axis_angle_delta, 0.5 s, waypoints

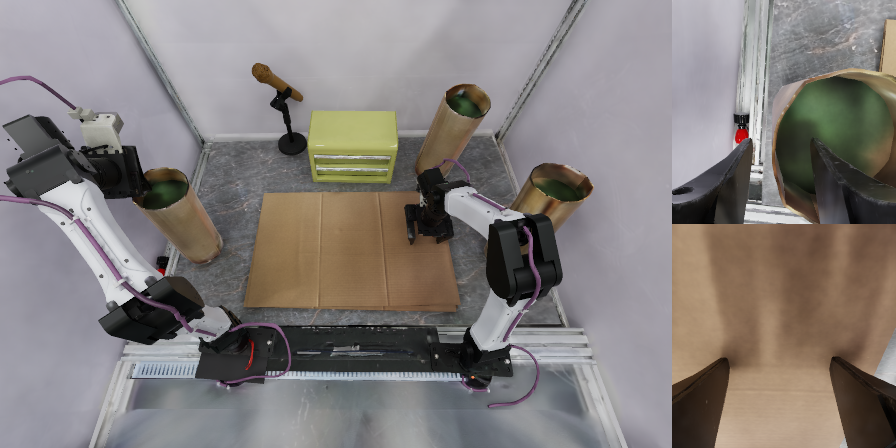R 328 -206 27, 18 0 -98, 8 -100 1, 76. L 264 495 333, 69 16 -71, 15 -99 -8, 41. Camera -98 6 853, 49 7 -87, 8 -100 -3

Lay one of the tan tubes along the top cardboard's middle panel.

right position: -0.1 0.1 -1.5; rotation: 0.45 0.88 -0.11 0.7; gripper: 7.6
left position: 0.4 0.8 -2.0; rotation: 0.37 0.93 0.04 4.0; gripper: 4.2
